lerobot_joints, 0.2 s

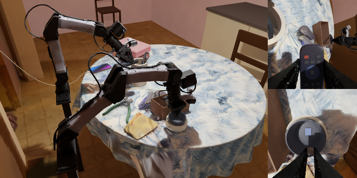R joints 2 143 137 -74 2 -1, 524 -221 81, 18 -3 -98, 4 -100 4, 15. L joints -3 88 72 -32 29 -28, 401 122 212, 54 -52 -66, 2 -77 63, 46. Camera 103 -906 770, 24 79 -57, 96 -29 0
{"right_j1.pos": 1.6, "right_j2.pos": 142.8, "right_j3.pos": 136.9, "right_j4.pos": -73.7, "right_j5.pos": 2.1, "right_j6.pos": -1.4, "right_grip.pos": 16, "left_j1.pos": -3.2, "left_j2.pos": 87.9, "left_j3.pos": 71.6, "left_j4.pos": -32.5, "left_j5.pos": 29.2, "left_j6.pos": -28.5, "left_grip.pos": 49}

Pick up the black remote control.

{"right_j1.pos": 1.4, "right_j2.pos": 144.1, "right_j3.pos": 133.1, "right_j4.pos": -64.1, "right_j5.pos": 0.0, "right_j6.pos": -0.5, "right_grip.pos": 11, "left_j1.pos": -7.5, "left_j2.pos": 91.4, "left_j3.pos": 70.6, "left_j4.pos": -27.7, "left_j5.pos": 34.4, "left_j6.pos": -33.4, "left_grip.pos": 43}
